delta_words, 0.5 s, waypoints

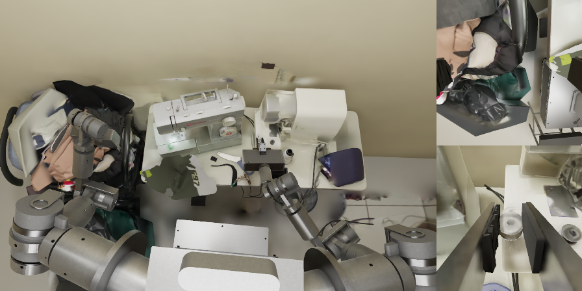R 195 1291 497, 0 50 87, 100 0 0, 18. L -458 1252 452, 2 100 1, 99 -2 -14, 96. Camera 1458, 1 94 35, 100 -1 0

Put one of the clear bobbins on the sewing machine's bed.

R left 1 up 26 near 22 tipaway 0 close 3
